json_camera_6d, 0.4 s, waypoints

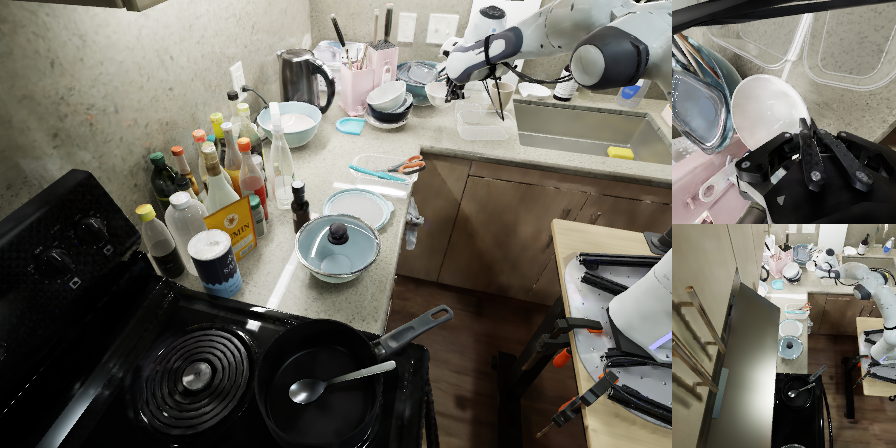R 394 -440 1274, -5 34 94, 13 93 -33, 5. Camera 686, 0 -72 -69
{"arm": {"position": [0.394, -0.440, 1.274], "rotation": [0.990, -0.103, 0.094, 0.128, 0.935, -0.331], "gripper": 0.005}}

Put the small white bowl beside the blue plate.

{"arm": {"position": [0.325, -0.370, 1.181], "rotation": [0.954, -0.214, 0.209, 0.274, 0.906, -0.322], "gripper": 0.000}}
